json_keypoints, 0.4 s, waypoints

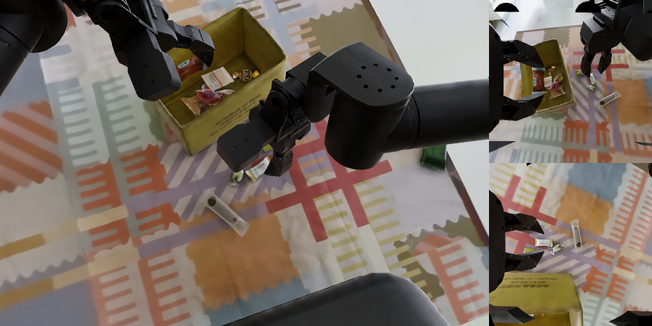R 348 -102 72, -6 16 -99, 94 34 0, 43. L 503 -19 192, 7 -33 -94, 1 94 -33, 66. Camera 151 2 793, 27 -9 -96, -33 -94 0
{"right": {"points": [354.2, -121.7, 190.2, 318.2, -112.9, 71.8, 376.8, -91.4, 72.1]}, "left": {"points": [494.5, 20.0, 304.7, 503.5, 21.1, 177.6, 502.9, -59.9, 205.8]}}

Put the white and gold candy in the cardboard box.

{"right": {"points": [353.9, -122.3, 152.6, 319.6, -112.2, 34.4, 374.5, -92.8, 34.5]}, "left": {"points": [494.5, 18.9, 304.8, 503.7, 18.7, 178.1, 503.1, -59.9, 205.5]}}
